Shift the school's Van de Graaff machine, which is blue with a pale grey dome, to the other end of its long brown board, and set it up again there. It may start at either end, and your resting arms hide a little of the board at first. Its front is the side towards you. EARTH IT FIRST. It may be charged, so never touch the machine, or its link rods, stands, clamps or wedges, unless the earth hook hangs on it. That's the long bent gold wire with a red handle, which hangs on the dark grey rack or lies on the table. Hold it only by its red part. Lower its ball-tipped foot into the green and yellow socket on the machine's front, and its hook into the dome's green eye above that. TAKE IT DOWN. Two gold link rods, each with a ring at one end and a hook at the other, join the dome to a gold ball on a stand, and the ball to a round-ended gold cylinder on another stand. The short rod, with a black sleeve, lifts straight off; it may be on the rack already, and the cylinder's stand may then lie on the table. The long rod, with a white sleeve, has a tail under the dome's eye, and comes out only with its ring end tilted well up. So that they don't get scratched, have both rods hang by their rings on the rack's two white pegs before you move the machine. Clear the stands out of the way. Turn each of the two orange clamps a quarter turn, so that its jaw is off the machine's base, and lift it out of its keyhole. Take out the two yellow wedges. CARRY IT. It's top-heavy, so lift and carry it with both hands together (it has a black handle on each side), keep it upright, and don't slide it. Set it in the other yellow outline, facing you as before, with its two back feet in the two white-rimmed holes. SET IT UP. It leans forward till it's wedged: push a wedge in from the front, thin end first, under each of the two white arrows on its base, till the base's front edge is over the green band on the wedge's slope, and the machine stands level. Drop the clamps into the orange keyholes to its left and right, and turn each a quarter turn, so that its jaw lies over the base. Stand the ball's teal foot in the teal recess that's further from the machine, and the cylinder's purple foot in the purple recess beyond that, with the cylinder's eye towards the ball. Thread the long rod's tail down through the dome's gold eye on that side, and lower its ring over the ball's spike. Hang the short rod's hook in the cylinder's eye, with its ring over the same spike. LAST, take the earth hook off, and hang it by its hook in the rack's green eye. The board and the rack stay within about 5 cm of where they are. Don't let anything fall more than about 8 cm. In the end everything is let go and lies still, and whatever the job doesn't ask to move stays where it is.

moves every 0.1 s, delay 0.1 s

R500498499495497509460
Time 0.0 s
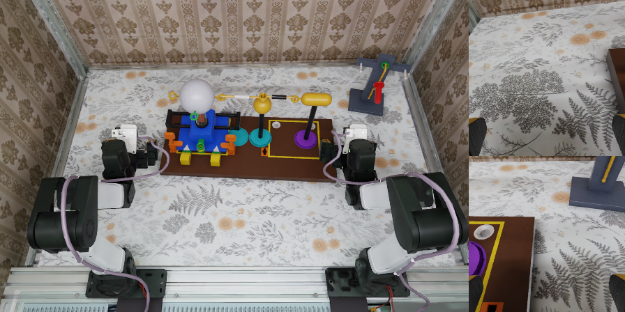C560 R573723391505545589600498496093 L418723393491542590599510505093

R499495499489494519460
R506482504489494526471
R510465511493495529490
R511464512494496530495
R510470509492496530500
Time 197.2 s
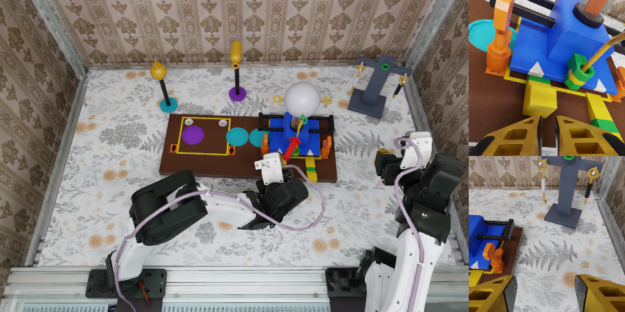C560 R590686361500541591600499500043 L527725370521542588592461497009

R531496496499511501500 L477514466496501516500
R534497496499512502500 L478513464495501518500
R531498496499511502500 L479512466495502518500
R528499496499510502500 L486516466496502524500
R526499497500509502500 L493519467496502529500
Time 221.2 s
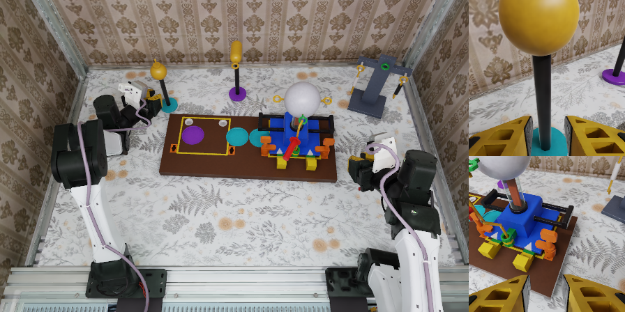C560 R569693361469547583595506532023 L434715431555514582583499444023

R512488508508507496500 L500496501
R511488508509507496500 L501496500
R510488508508506496500 L501496500
R507487508508504497500 L501496500
R504486507508502497500 L501496500
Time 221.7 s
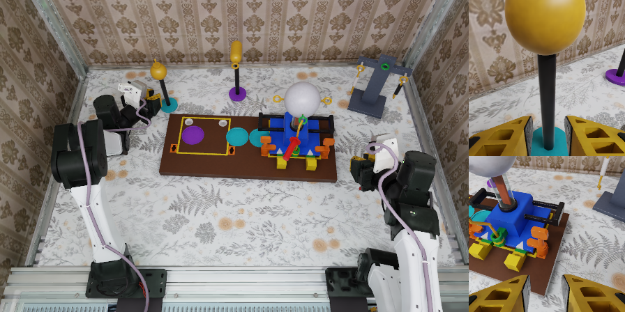C560 R571694362475548584596504526023 L433715432554514583584499445023

R501488505506500498500 L501496500
R500493503504500499500 L501496500
R499497501 L501496500
L501497500
L500496500
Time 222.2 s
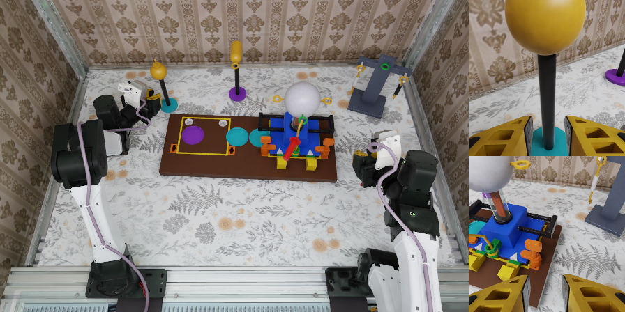C560 R572690363477542588597500525023 L433715432554514583584499445023

R500502499 L500497500
R500502499 L500497500
R500502499 L500497500
L500497500
L500497500
L500497500
L500497500
L500497500
L500498500
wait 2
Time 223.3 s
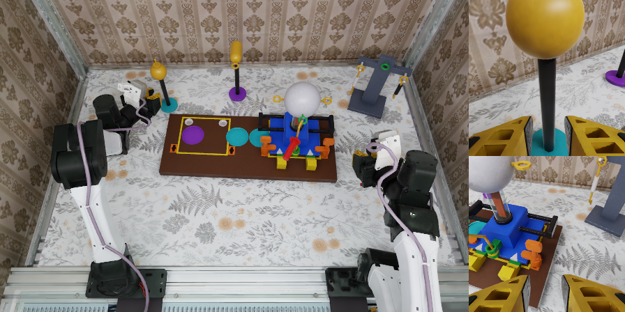C560 R572690363477542588597500525023 L433714432554513583584500445023

hold
L504502507500500500521
L507504513500499500521
L509507516499499500511
L510516514496499500500
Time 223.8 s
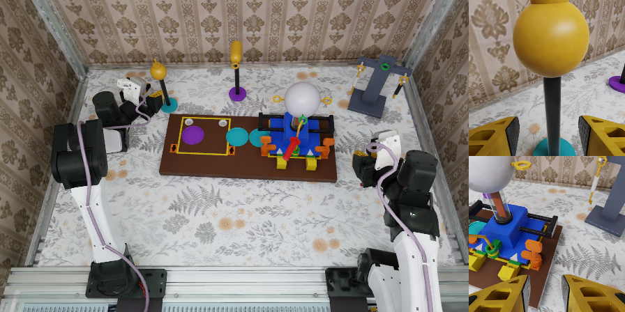C560 R572690363477542588597500525023 L434710434554510584584503446044

L510526510494500500500
L507533508492500499500
L506536507492500499500
L507537507491500499500
L508535507492500499500
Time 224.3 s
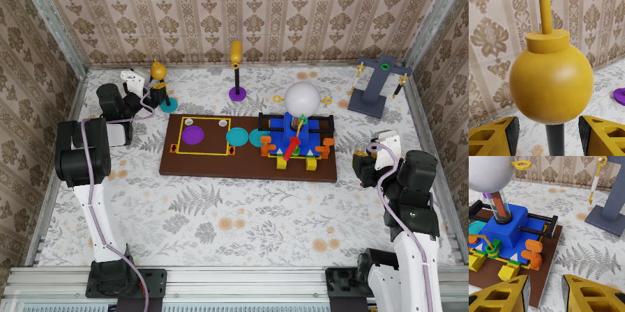C560 R572690363477542588597500525023 L436707439554508584584505446044

L508534507493500499500
L506534504492500499500
L504535502492500499500
L502534501492500499500
L502533501493500499500
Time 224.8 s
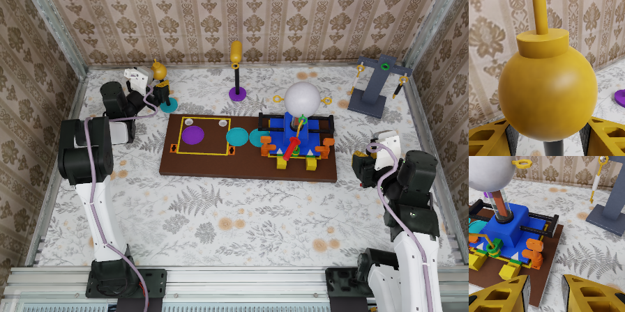C560 R572691363477543587597501525023 L438707441554508584584505445044

L502533501492500499500
L502533500492500499500
L502530500493500499500
L502519499495500499500
L501508499
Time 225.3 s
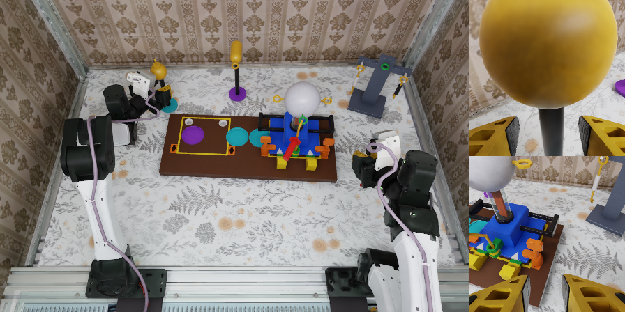C560 R572691363477543587597501526023 L438715441554513583584502445044

hold
hold
hold
hold
hold
L500498500501500500460
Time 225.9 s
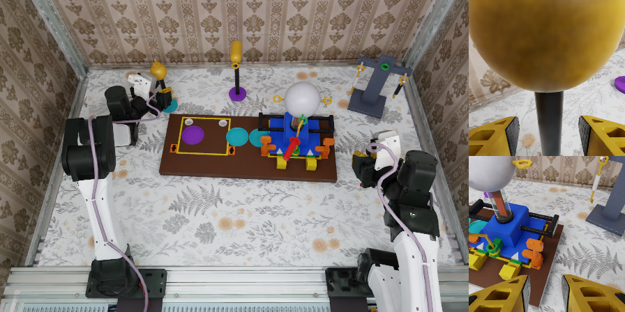C560 R572691363477543587597501526023 L439716441554514583584500445044

L500498500501500500460
L500499500501500500478
L500499500501500500486
L500499500501500500486
L500498500501500500486
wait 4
L500485499
L500471498
L500459497
L500447496499500500490
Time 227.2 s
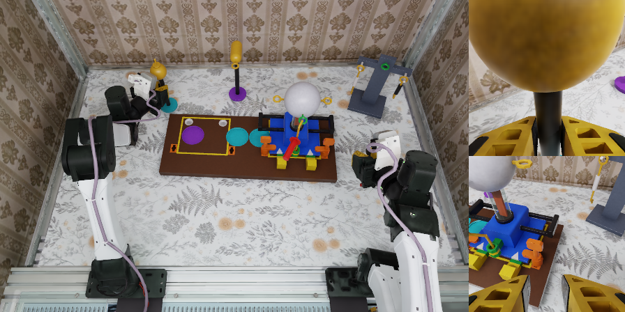C560 R572691363477543587597501526023 L438716441554514583584500446015

L502432496502501500490
L503418496507502501490
L503427499509502501490
L515436492510505501490
L527446484510508501490
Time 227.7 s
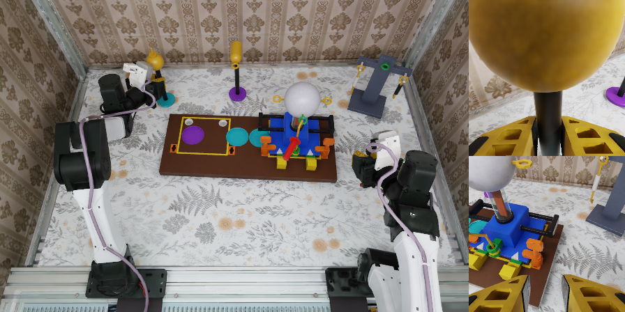C560 R572691363477543587597501526023 L438705439554518583584497446015

L530453481509509501490
L536459475509511501490
L538464473509512501490
L540468470509513500490
L543468469509514500490
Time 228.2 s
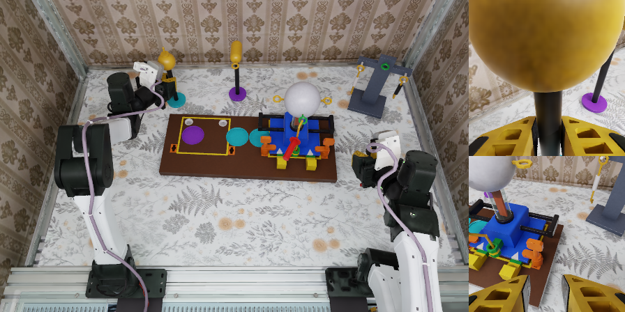C560 R572691363477543587597501526023 L450701433560518578579497439015

L543465469511514500490
L542461470512514500490
L541460470513514499490
L541460470513514499490
L541462470513514499490
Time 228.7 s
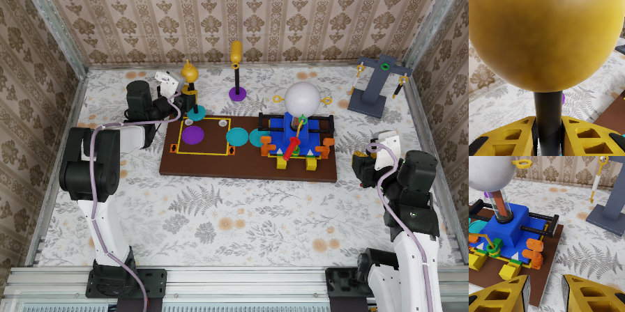C560 R572691363477543587597501526023 L467704423571520568570494429015

L541464470513514499490
L541464470513514498490
L541464470513514498490
L540467471512514498490
L539471472511514498490
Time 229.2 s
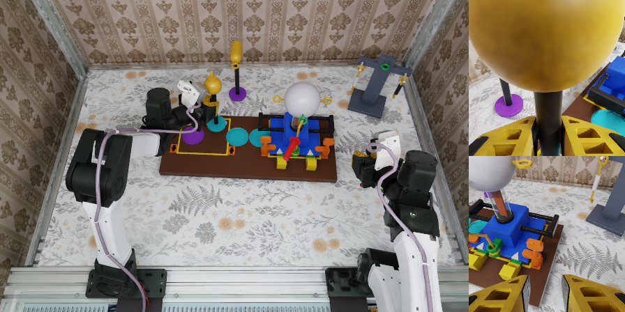C560 R572691363477543587597501526023 L483705414580520557559494420015

L535473474511513497490
L525473480511510497490
L519479484512508497490
L515485488512507497490
L513488490512506497490
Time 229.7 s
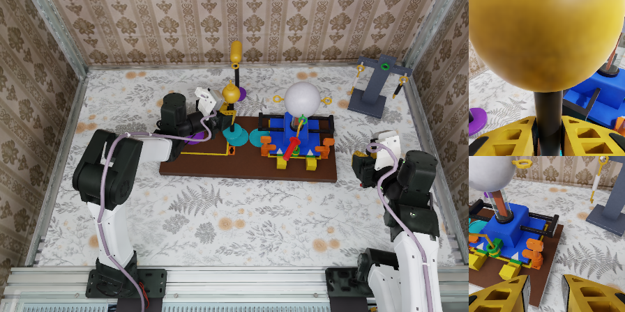C560 R572691363477543587597501526023 L495705406585518549550495414015

L509493493510505497490
L506498495508505498490
L503499496507504499490
L503498496507504499490
L502496496507504499490
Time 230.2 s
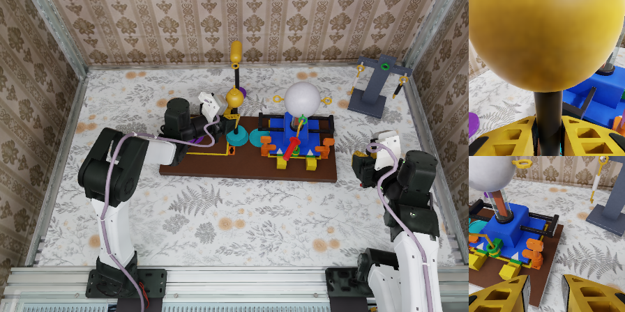C560 R572691363477543587597501526023 L497708405587516548549497413015

L503497496507504499490
L503497496506504499490
L502495496506504499490
L502492496506504499490
L502490496507504498490
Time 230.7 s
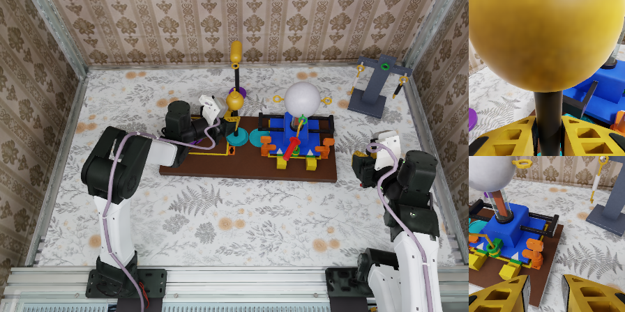C560 R572691363477543587597501526023 L497711405587516548549497413015

L503489496507504498490
L503490496507504499490
L502490496506504499490
L502491496505503499490
L501493497504502499490
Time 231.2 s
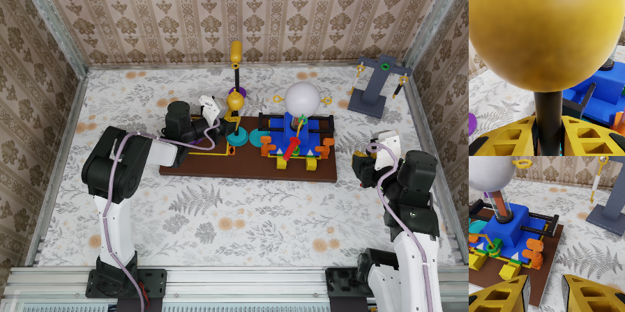C560 R572691363477543587597501526023 L497709405588514546547499412015

L500495499
L500496500
L500497501
L499498501
L499498501
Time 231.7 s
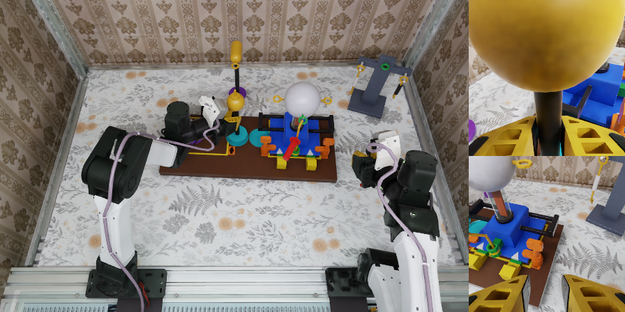C560 R572691363477543587597501526023 L498708404588512545545502411015

L499498501
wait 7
L500501501
L500503501499500501490
L500506501
L500508501
L500511501497500501490
L500514501497500502490
L500514501497500502490
L501514500497500502490
L501514501496500502490
L500514501496500502490
L500514501496500502490
L500514501496500501490
L500513501497500501490
L500511501
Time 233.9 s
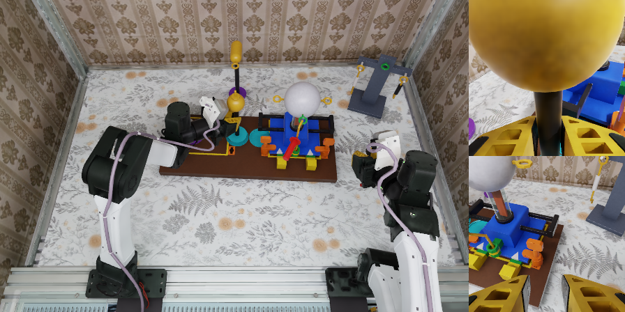C560 R572691363477543587597501526023 L498711404588514545545501411015

L500505501
L500502501
L500502501
L501502500
L501502500
L500502501
L500502501
L500502501
hold
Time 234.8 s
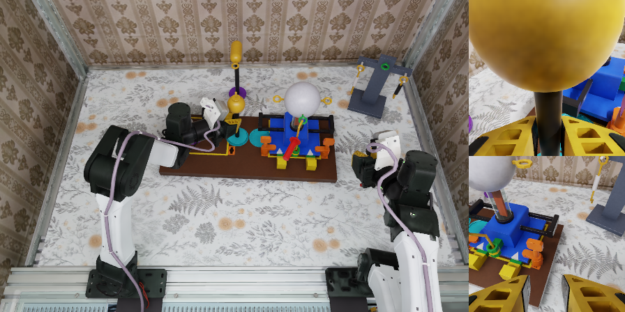C560 R572691363477543587597501526023 L498711404588514544545500411015

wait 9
L500501500499500500530
L500502500499500500530
L500501500499500501523
hold
L500497499
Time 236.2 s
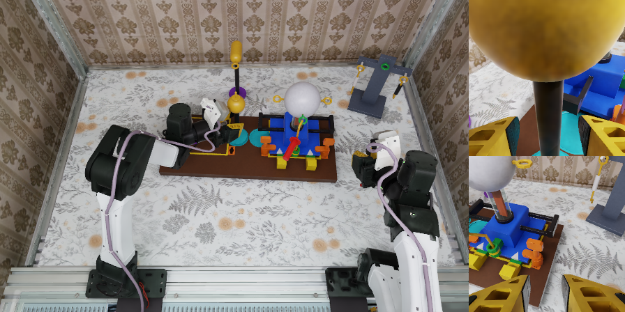C560 R572691363477543587597501526023 L498713404588515544545500411044

L499497499
L499497499
L499496500
L491488492503501499500
L483481484505503499500
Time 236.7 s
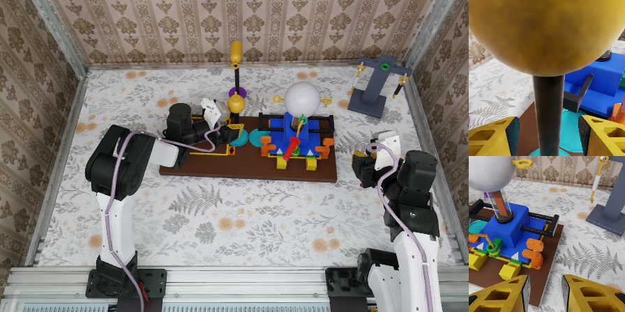C560 R572691363477543587597501526023 L498713404588516544545499411044

L471481477504503499500
L462483473503503499500
L471488478502503499500
L481498497500503499500
L489505515498503500500
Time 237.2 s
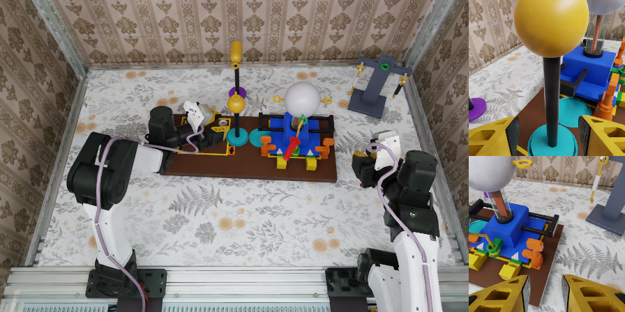C560 R572691363477543587597501526023 L487709400588515546546500411044

L491508521498503500500
L494514531497502500500
L499520532495502501500
L503521536494502501500
L502518525495502500500
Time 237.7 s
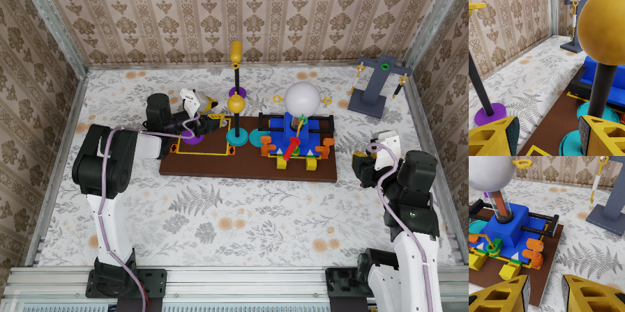C560 R572691363477543587597501526023 L485709412588514546546501411044

L501518526496502500500
L501521529495502500500
L503522537496502500500
L501520526495501500500
L501521524495501500500
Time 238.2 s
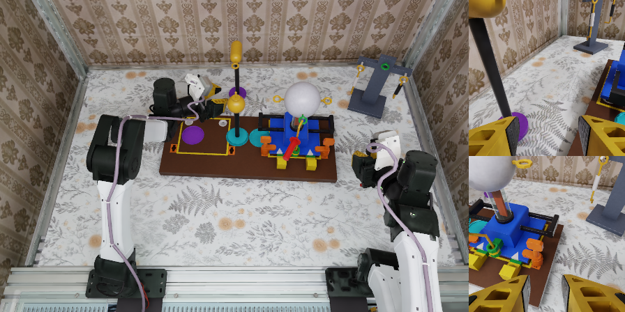C560 R572691363477543587597501526023 L487711427588513546546501411044

L502520524496502500500
L503519529497502500500
L502521524496502500500
L500521512495502500500
L500520509495502500500
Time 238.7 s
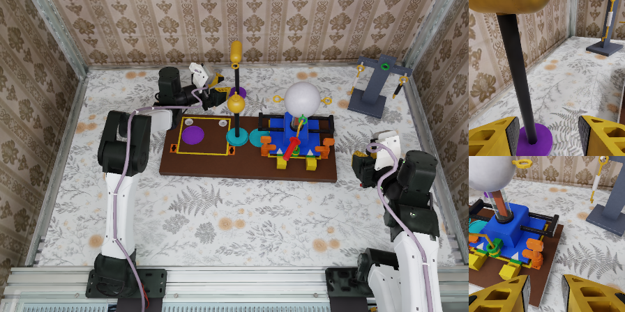C560 R572691363477543587597501526023 L488712438588512546546503411044

L500519508496502500500
L500518511497502500500
L500519509497501500500
L499519507496501500500
L499519506496501500500
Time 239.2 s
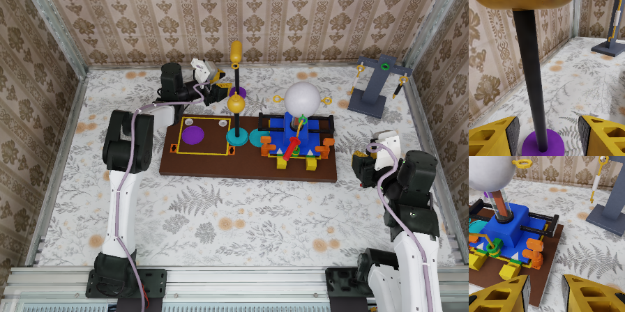C560 R572691363477543587597501526023 L489713443588512546546503411044

L499518507497501500500
L499519508497501500500
L499519505496501500500
L498519502496501500500
L498519499495501500500
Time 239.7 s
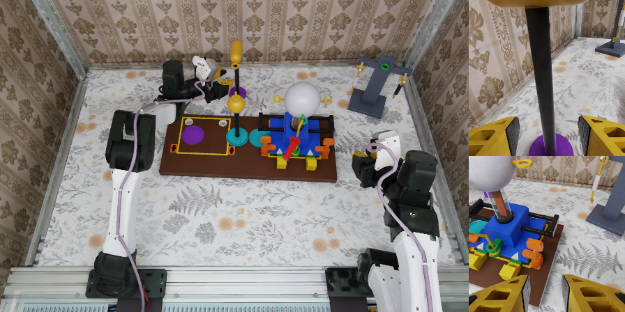C560 R572691363477543587597501526023 L490713446588511546546504411044

L498518499496501500500
L498518499496501500500
L498518499496501500500
L498515499497501500500
L498509499
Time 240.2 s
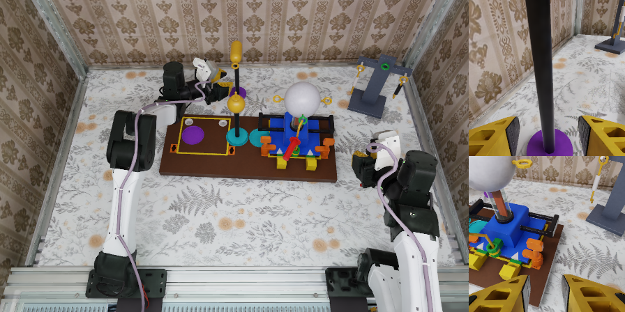C560 R572691363477543587597501526023 L490717445588513546546502411044

L499502500
L500498500
L500498500
hold
hold
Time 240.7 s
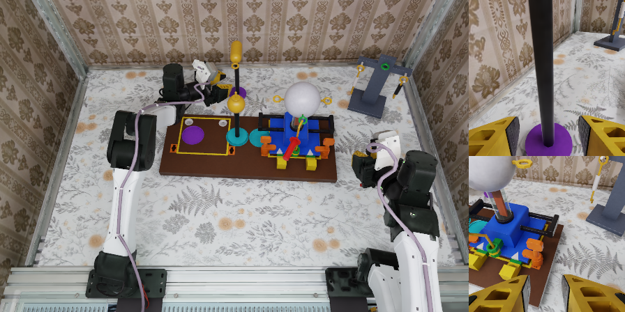C560 R572691363477543587597501526023 L489718445588513545545501411044

hold
L507502504499500500500
L513504507498500501500
L516507508497499501500
L515510506496498501500
L517510503497499501500
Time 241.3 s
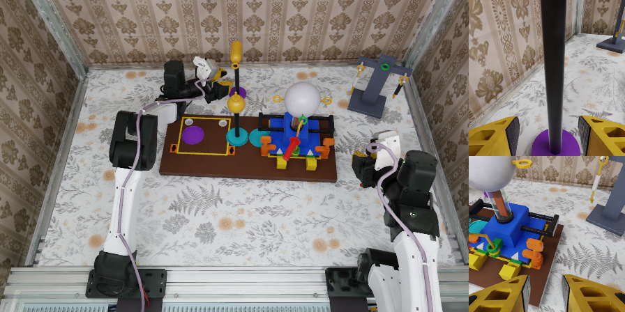C560 R572691363477543587597501526023 L490717448588513545545501411044

L516508503
L514505504
L512504505
L513503505500498501500
L513504504
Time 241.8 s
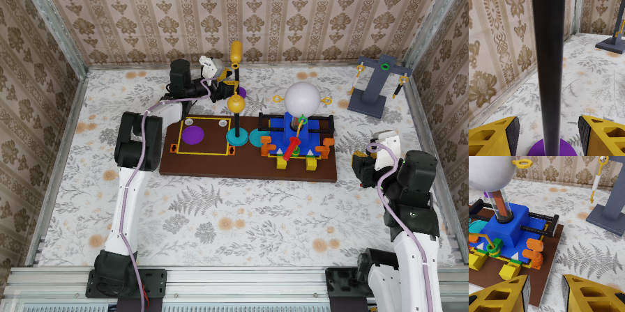C560 R572691363477543587597501526023 L494718449589513544544501410044

L511505502
L508506501
L506505501
L505505502
L505505502
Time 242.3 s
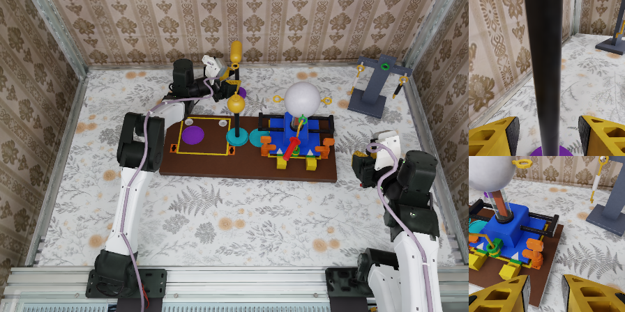C560 R572691363477543587597501526023 L496718450589513543544501410044

L505505502
L504504501
L503502500
hold
hold
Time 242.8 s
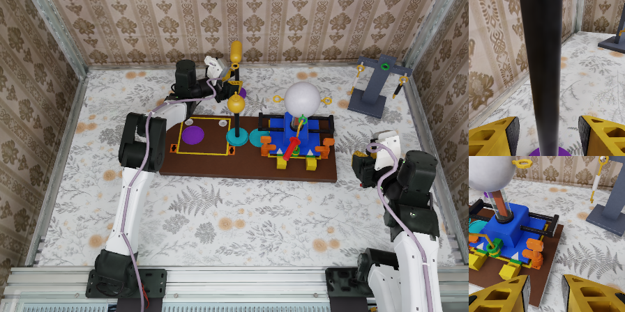C560 R572691363477543587597501526023 L498720450588514545545501411044

hold
hold
hold
L499499500500501500460
L499500500500501500460
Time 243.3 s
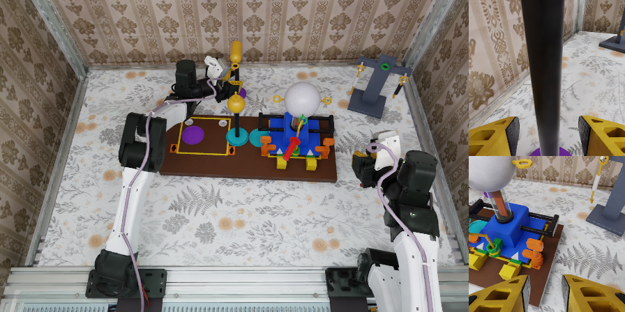C560 R572691363477543587597501526023 L498720450588514545546501411033

L500499500500500500478
L500499499500501500487
L500499499500501500486
L500499500501501500486
hold
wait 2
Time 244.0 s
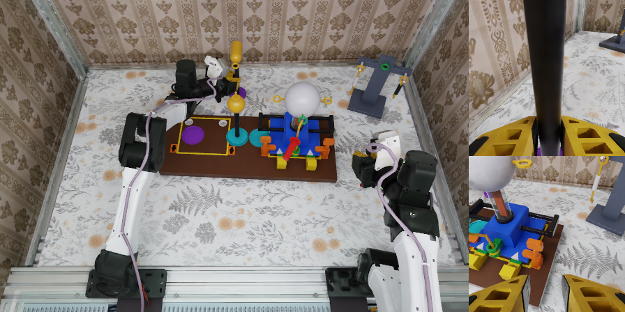C560 R572691363477543587597501526023 L498720450588514545546500411015

hold
L500478498502501499490
L500457498503501499490
L500446497
L500435496
L499418496506499498490
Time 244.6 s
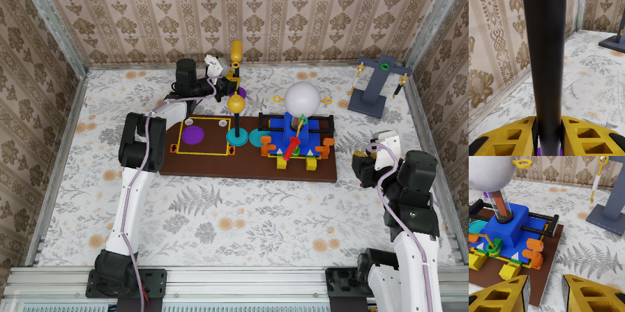C560 R572691363477543587597501526023 L498720450588517545546498411015

L498401498510498497490
L492395493515493496490
L486395488519489495490
L479411479518484494490
L476429475517482494490
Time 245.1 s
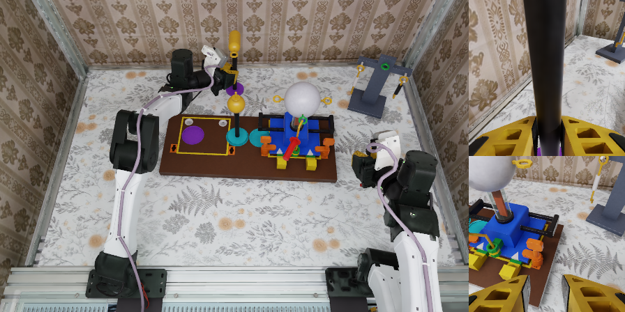C560 R572691363477543587597501526023 L495707446586519548550496413015

L472444474515478494490
L471450475515475495490
L470448477515471495490
L470442479517469494490
L470437482519468494490
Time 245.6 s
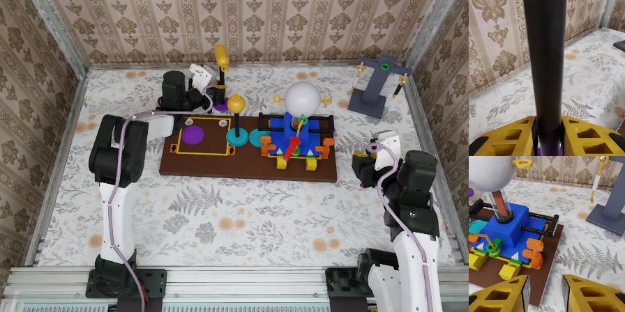C560 R572691363477543587597501526023 L484711432568525569572495431015

L469437484519467493490
L468439486519467493490
L467441486518466493490
L467443487517466493490
L467444487517466493490
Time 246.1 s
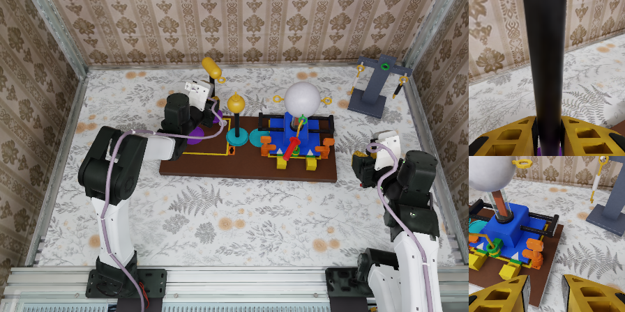C560 R572691363477543587597501526023 L477712424544527586589500455015

L466444487517465493490
L466446486517465493490
L465447485517465493490
L465449484517465492490
L464450482517465492490
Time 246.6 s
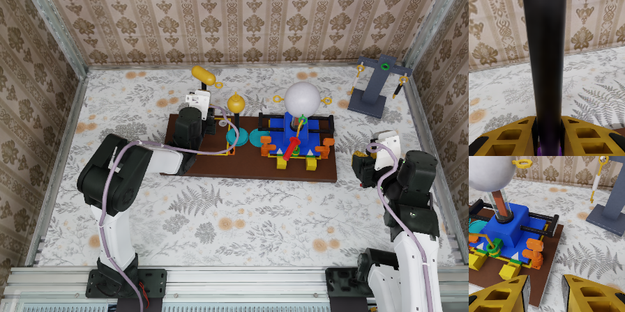C560 R572691363477543587597501526023 L471712418512527596599506486015

L464452481516465492490
L466457481515465493490
L467462481514465493490
L469465481514466493490
L471467481514467492490
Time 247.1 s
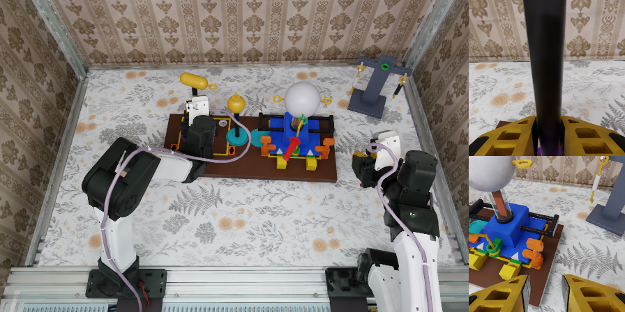C560 R572691363477543587597501526023 L463711412477521595597508522015

L477474486515472491490
L484483490515478491490
L488500493511485493490
L491512494508491495490
L492502495508493495490
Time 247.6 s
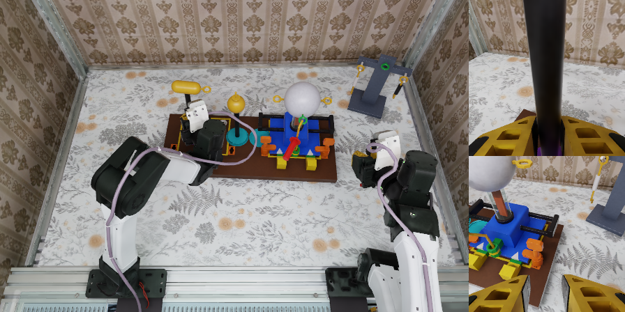C560 R572691363477543587597501526023 L460713409461517590592505539015

L493490495509494495490
L493490494507494496490
L492490494506494496490
L492490494506495497490
L492490494506495497490
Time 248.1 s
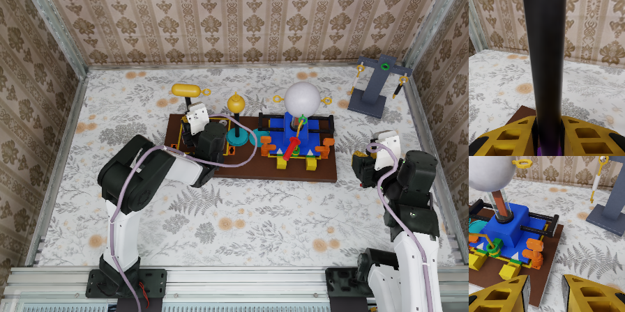C560 R572691363477543587597501526023 L460714410459516590591503541015

L493490494505495497490
L495491495504496498490
L497492497503498498490
L499493498503499498490
L499494500
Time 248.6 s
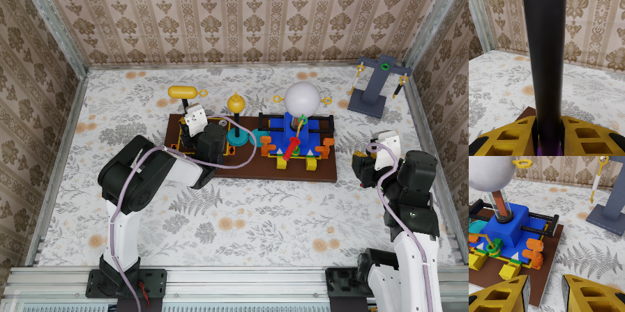C560 R572691363477543587597501526023 L458713408456513589589500545015

L500494500
L501495501
L501496500
L501496501
L501496500
L501496500
L501496500
L501497500
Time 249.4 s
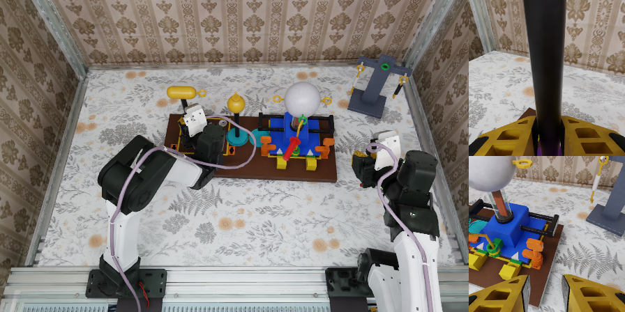C560 R572691363477543587597501526023 L458712408455512589589498545015

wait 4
L500504500498501501490
L499507500498501502490
L499508500497501502490
L500510500497501502490
L500512501497501502490
L500514501496500503490
L500517501496501503490
L500517501496501503490
L500517501496501503490
L500517501496500503490
L500517501496501503490
L500517501496501503490
L500514501496500503490
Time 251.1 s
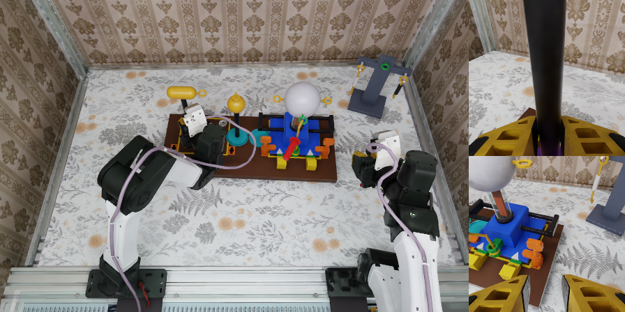C560 R572691363477543587597501526023 L458714408456513589589500545015

L500507501
L500506501
L500506501
L500506500
L501506500
L501506500
L500506500
